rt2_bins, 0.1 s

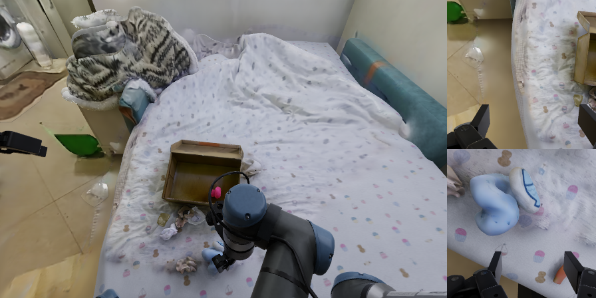R 253 -102 345, 0 0 -100, 54 -84 0, 65. L 371 353 664, 50 2 -87, -1 -100 -3, 88. Camera 67 -63 987, 69 -1 -72, -1 -100 0

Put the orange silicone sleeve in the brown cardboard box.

0 124 113 124 128 128 108 65 128 128 128 128 128 128 0
